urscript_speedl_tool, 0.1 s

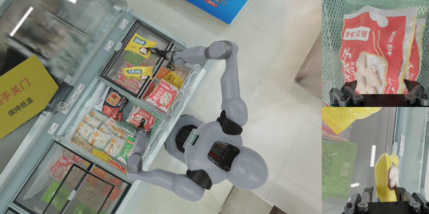R -82 1193 571, -81 42 42, -41 -91 11, 40. L -171 1545 8, -12 91 39, -46 30 -84, 89. Camera 1627, 2 99 10, 100 -2 0

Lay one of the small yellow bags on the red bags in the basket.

speedl(in_tool([0.001, 0.027, -0.010, 0.00, 0.00, 0.00]), a=5) # right
rq_move(255) # right
speedl(in_tool([0.001, 0.016, 0.006, -0.06, 0.00, 0.06]), a=5) # left
rq_move(1) # left
